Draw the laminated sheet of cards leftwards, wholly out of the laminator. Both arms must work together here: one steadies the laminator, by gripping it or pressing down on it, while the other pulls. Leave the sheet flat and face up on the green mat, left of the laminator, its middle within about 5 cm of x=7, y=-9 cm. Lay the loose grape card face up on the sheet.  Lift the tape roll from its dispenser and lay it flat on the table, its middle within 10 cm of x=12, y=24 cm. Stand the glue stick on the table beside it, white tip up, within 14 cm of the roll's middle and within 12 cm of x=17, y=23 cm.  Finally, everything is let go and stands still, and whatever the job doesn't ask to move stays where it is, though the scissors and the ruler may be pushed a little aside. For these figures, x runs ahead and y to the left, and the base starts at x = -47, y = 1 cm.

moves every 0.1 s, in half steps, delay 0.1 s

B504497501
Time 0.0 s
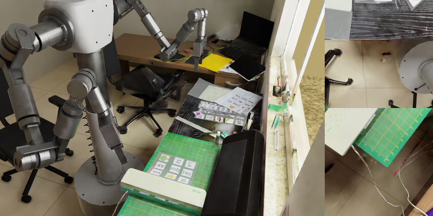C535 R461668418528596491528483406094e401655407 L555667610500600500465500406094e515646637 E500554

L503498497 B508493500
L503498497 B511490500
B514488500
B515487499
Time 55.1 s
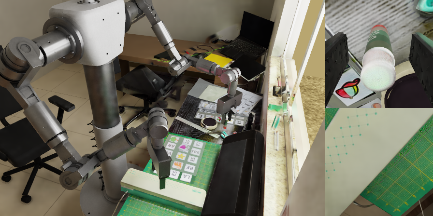C535 R495706421501600500531500405094e431665402 L594726545500600501422500438046e531648590 E500554

L500422500
L500416500
L502422499
L502428499
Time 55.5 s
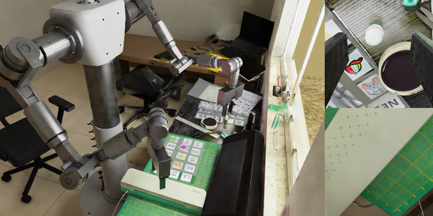C535 R495706421501600500531500405094e431665402 L593709544499600501421500438046e533646590 E500554

L500460500
L502490499
hold
hold
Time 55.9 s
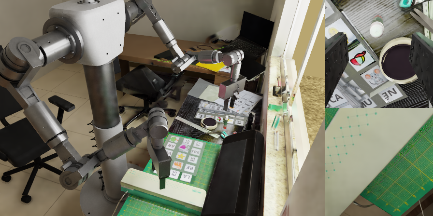C535 R495706421501600500531500405094e431665402 L593701544500600501421500438046e535644589 E500554

hold
hold
hold
hold
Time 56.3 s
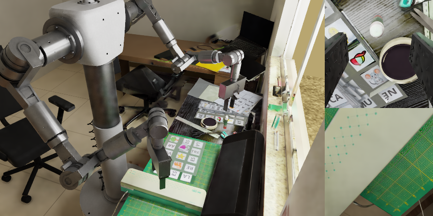C535 R495706421501600500531500405094e431665402 L593701544500600501421500438046e535644589 E500554

hold
hold
hold
hold
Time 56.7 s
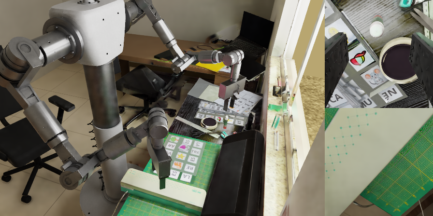C535 R495706421501600500531500405094e431665402 L593701544500600501421500438046e535644589 E500554

hold
hold
hold
hold
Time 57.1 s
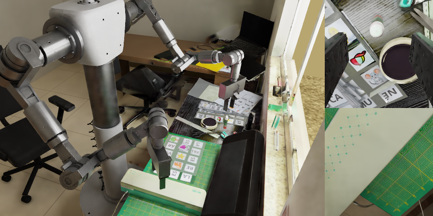C535 R495706421501600500531500405094e431665402 L593701544500600501421500438046e535644589 E500554

done
